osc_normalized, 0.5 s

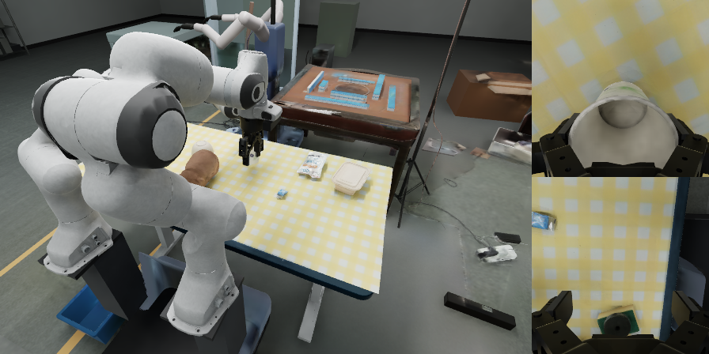R 321 -255 292, -5 2 -100, -100 0 5, 85. L 631 -118 94, 2 0 -100, -51 -86 -1, 67. Camera -395 -589 825, 73 29 -62, 37 -93 0

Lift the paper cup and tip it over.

[0.000, 0.000, 0.000, 0.000, 0.000, 0.000, -1.00, 0.002, -0.001, 0.076, 0.003, -0.005, -0.005, -0.58]
